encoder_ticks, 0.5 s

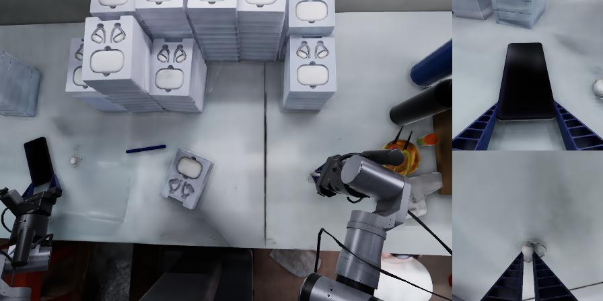R joints -29 -44 -1 -50 -55 77 3, 355 -447 16, 5 13 -99, -91 42 1, 15. L joints 17 18 9 -85 -14 4 51, 325 474 13, 82 31 -48, 34 -94 -1, 78. Camera 328 -237 868, 12 9 -99, 2 -100 -9
1720,1548,2032,1479,1427,2929,2079,15,2247,2252,2155,1086,1893,2091,2623,78

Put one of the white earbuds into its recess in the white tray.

1779,1538,2027,1302,1422,2995,2158,9,2248,2251,2156,1085,1894,2090,2624,96
